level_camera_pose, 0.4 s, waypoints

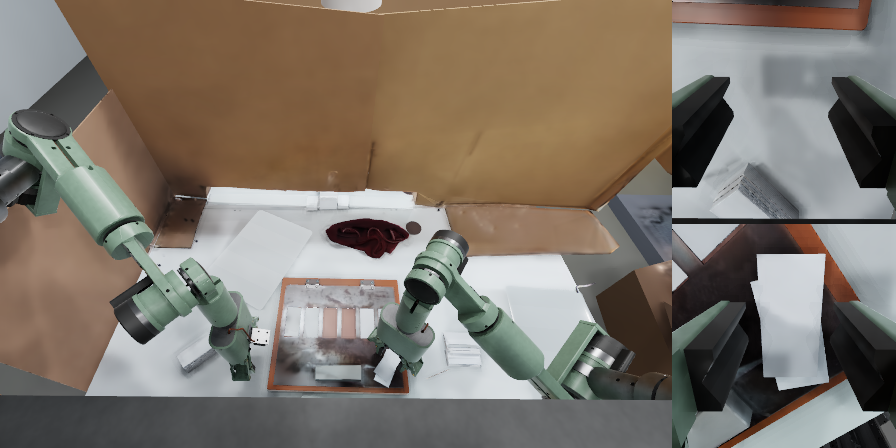R 127 737 208, 0 100 0, 77 0 -63, 43. L -178 709 206, 1 100 -1, 1 -1 -100, 49. Base. Head 0 52. Camera 783, 0 78 62, 100 0 0
R532684302500600500577500437043 L456677301501600499501499400049 B500500500 E500500

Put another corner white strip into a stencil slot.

R531686302500600500577500437044 L456677302501600499501499400051 E500499
